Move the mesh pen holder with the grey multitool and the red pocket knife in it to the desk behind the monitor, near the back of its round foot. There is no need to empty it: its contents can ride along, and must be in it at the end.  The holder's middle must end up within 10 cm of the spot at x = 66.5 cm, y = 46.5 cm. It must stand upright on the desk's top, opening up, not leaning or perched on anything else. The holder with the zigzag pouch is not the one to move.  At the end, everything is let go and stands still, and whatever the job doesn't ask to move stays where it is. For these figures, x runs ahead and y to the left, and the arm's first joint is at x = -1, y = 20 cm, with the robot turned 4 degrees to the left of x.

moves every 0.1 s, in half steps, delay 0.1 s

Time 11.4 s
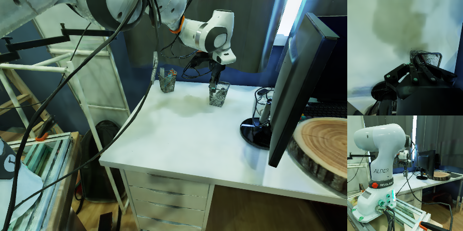C534 R547593446505599511543488589009e459495360

R506502504501500497495
R506502504501500497495
R505502502501500497495
R505502502
R503502501
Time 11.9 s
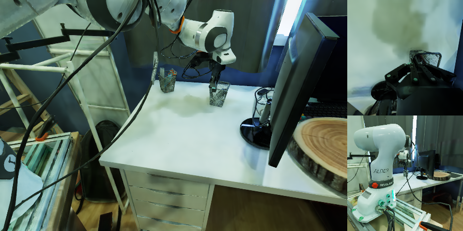C534 R547593446505599512543487589005e459495360

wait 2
R500488500
R499474498
R499458498
R499442498
R497442499
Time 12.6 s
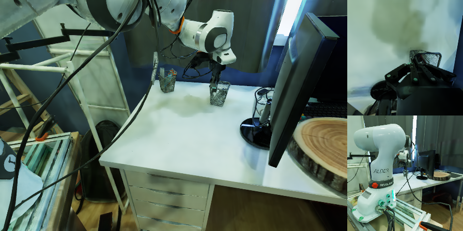C534 R548593447506599512543486589005e459495360

R495448498
R492458496
R489466493
R489470493
R489470491
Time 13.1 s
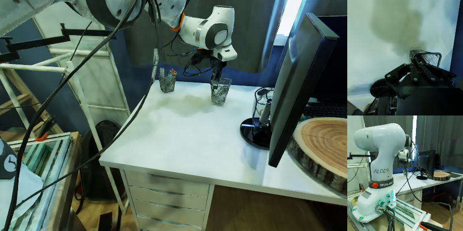C534 R549590447508599513543485589005e459494360

R489472491
R491478492
R491488492
R494498494
R494506496
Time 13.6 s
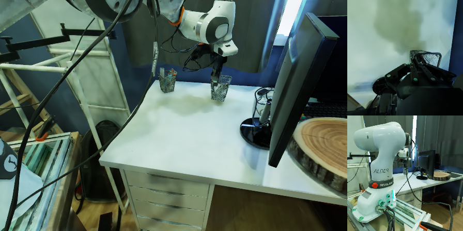C534 R548585447507599512543486589005e459491360

R497506499
R501504502
R503500503
R504498505
R504498505
R504498505
R504500505
R504500505
R504500505
R503500503
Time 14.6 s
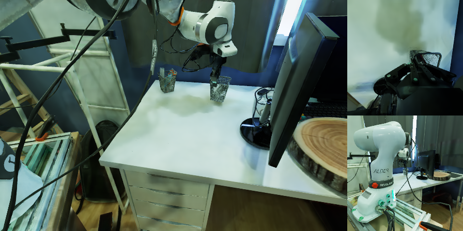C534 R547586446506599511543487589005e458490360

R503502503
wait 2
R498500482
R495500460503502501495
R489498430
R480494405499504503495
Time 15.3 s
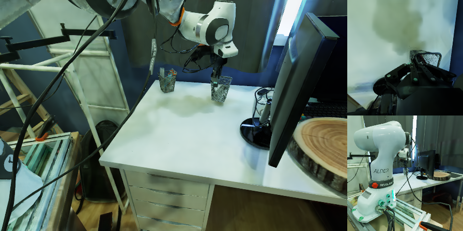C534 R548586445507599513544485588005e459488358

R475490415
R467486410
R462484407499498503495
R460486402499500503495
R458488392
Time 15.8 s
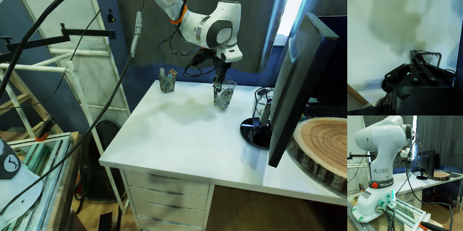C534 R548586431507599513548485586005e459477352

R459488387498500501495
R458490390
R459498398498500501495
R459504411
R462508426
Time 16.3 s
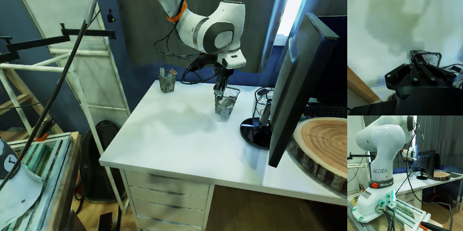C534 R546586412507599512552486584005e456466345

R468504450
R473508465
R479512476
R481514481
R484514484
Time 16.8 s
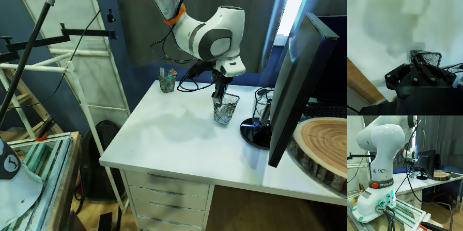C534 R543590404507599511553487584005e455462342

R487512486
R490512489
R491512492
R492516496
R495514498
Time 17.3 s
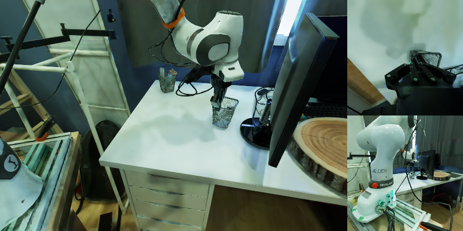C534 R542592401507599511553487584005e456462341

R496510499
R496508501
R497506503
R497504503
R497504503
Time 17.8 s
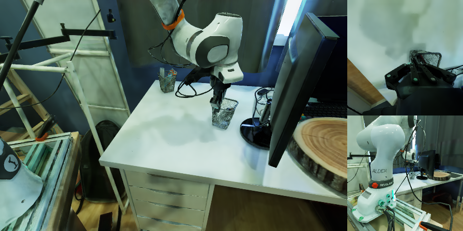C534 R541593401507599511552487584005e456462341

R497504503
R499504503
R496504501
R496504501
R496504501
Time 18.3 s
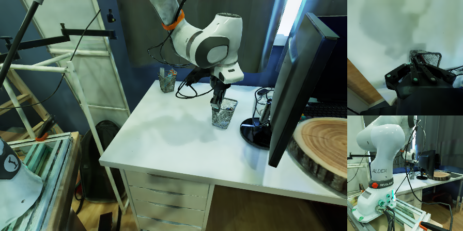C534 R541593401507599511550486585005e456462341

R496504501
R496504501
R496504501
R498504501
R498504501
R498504501
R498504501
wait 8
R498502501500500500531
R498502501500500500531
R498502501500502500529
R503496497500502500520
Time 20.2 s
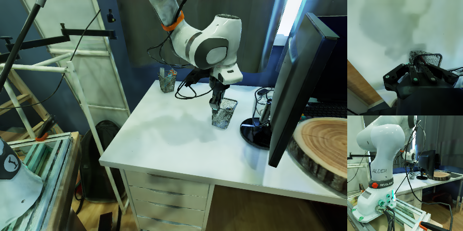C534 R540595402506599512550487586020e456463341

R507490496499502498511
R509488495
R508488497
R505488496
R503490497
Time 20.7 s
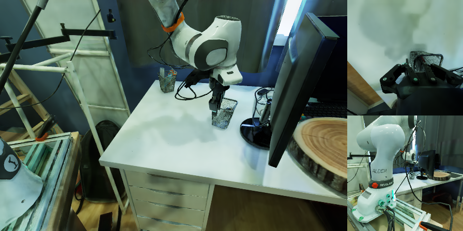C534 R541595402507599512550486585036e456463341

R501492497
R499496498
hold
R495502498
R494486496
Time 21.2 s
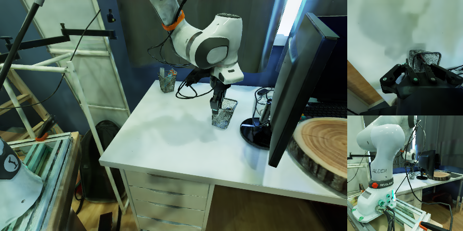C534 R542593401508599512551486585036e456462341

R494470494
R490442491
R487420487
R484406484
R479400482
R479414482
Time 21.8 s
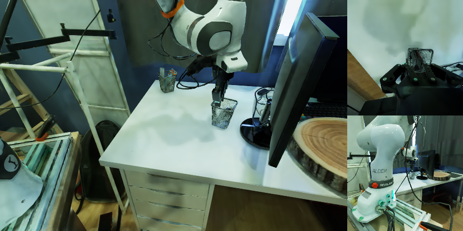C534 R542582401508599512550486585036e452457339

R477430483
R480460486
R483484489
R487498492
R488506496
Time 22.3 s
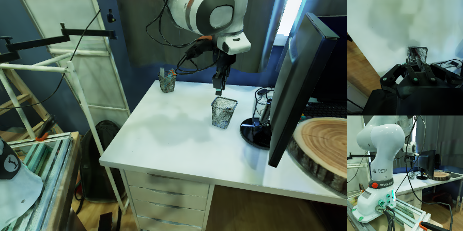C534 R541571399508599511550486585036e447451336

R490504497
R493502498
R496498499
hold
hold
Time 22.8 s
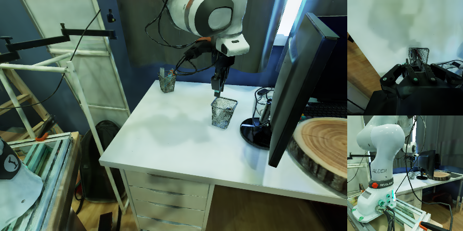C534 R539572399507599511551487585036e447450336

hold
hold
hold
hold
hold
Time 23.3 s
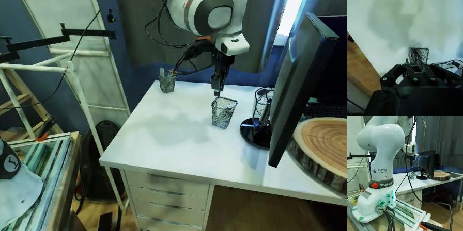C534 R539571398507599511551487585036e447450336

hold
hold
hold
hold
hold
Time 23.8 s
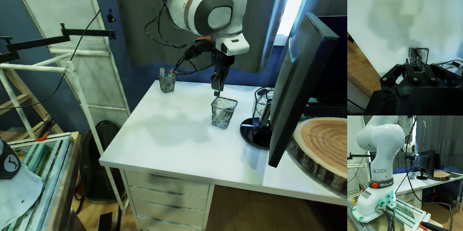C534 R539571398507599511551487585036e447450336

hold
hold
hold
hold
hold
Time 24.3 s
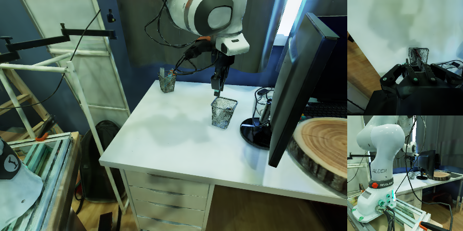C534 R539571398507599511550487585036e447450336

done
